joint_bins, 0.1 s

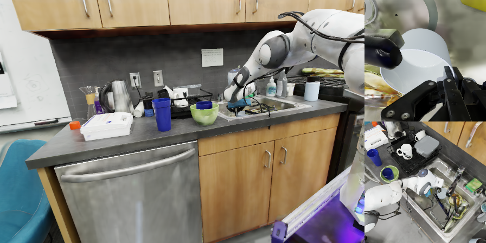R joints -20 66 -6 -62 -15 150 29, 774 -370 66, 26 -35 -90, 65 76 -11, 7. Camera -64 558 434, 82 -47 -31, -52 -85 -8

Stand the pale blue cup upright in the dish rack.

127 127 132 137 129 120 120 0
